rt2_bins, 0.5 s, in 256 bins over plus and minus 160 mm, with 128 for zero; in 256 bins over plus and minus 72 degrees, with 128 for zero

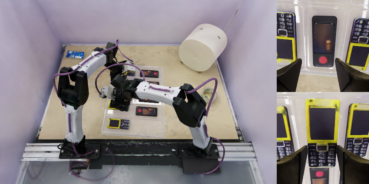R 244 101 60, 6 48 -88, 100 -9 2, 55. L 425 116 67, 5 -49 -87, -100 1 -6, 65. Camera -111 11 859, 48 -1 -88, 0 -100 1

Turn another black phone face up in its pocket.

0 128 128 128 129 128 128 135 127 128 127 128 128 128 66
